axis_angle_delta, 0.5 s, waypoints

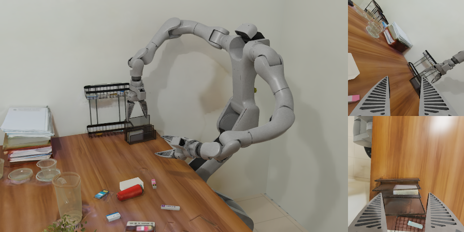R 499 -350 158, 1 -5 -100, 99 15 0, 109. L 508 141 189, 47 -86 -21, -48 -45 75, 77. Camera 1005 1686 932, -32 -88 -34, -94 34 0

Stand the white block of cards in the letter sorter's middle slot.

right position: 0.1 0.1 0.4; rotation: 0.26 -0.93 -0.25 0.3; gripper: 10.8
left position: 0.0 0.0 0.0; rotation: 0.90 -0.20 0.39 0.1; gripper: 7.8
